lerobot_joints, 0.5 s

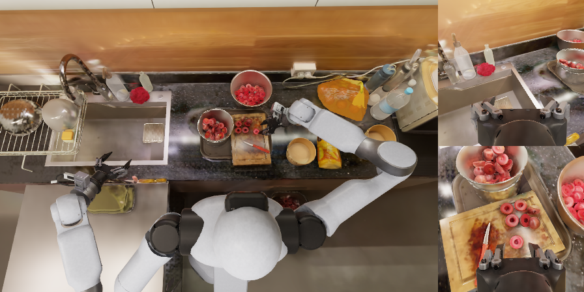R joints -137 -34 89 101 61 -36 -38, 474 -162 94, 14 40 -90, 94 -33 0, 48. L joints 134 -52 -112 -122 -51 33 49, 300 460 245, 76 -29 -58, -37 -93 -2, 90. Camera 14 58 1235, 31 -1 -95, -2 -100 0
{"right_j1.pos": -136.5, "right_j2.pos": -33.6, "right_j3.pos": 88.7, "right_j4.pos": 101.1, "right_j5.pos": 61.2, "right_j6.pos": -36.5, "right_j7.pos": -37.9, "right_grip.pos": 54, "left_j1.pos": 133.8, "left_j2.pos": -52.1, "left_j3.pos": -111.7, "left_j4.pos": -122.3, "left_j5.pos": -51.5, "left_j6.pos": 33.3, "left_j7.pos": 48.7, "left_grip.pos": 100}

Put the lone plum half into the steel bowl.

{"right_j1.pos": -138.8, "right_j2.pos": -34.9, "right_j3.pos": 88.4, "right_j4.pos": 100.0, "right_j5.pos": 61.4, "right_j6.pos": -35.1, "right_j7.pos": -35.8, "right_grip.pos": 53, "left_j1.pos": 133.8, "left_j2.pos": -52.1, "left_j3.pos": -111.7, "left_j4.pos": -122.3, "left_j5.pos": -51.5, "left_j6.pos": 33.3, "left_j7.pos": 48.7, "left_grip.pos": 100}
